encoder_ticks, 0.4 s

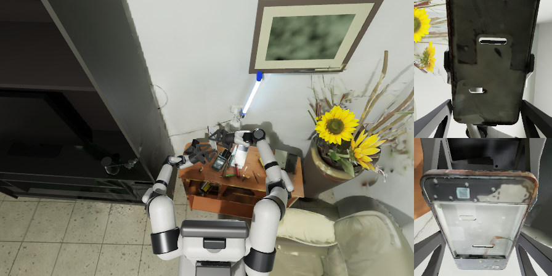R joints -33 20 -21 -76 -69 -67 -20, 534 2 209, 18 83 -52, -6 54 84, 69. L joints -18 17 -17 -63 84 66 -67, 488 11 200, 24 -83 51, -2 52 85, 69. Camera -126 7 1279, 53 2 -85, 2 -100 -2
1668,2279,1814,1178,1266,1287,1822,69,1845,2239,1851,1329,3001,2804,1286,69

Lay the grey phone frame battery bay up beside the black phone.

1668,2279,1814,1178,1266,1287,1822,58,1845,2239,1851,1329,3001,2804,1286,90
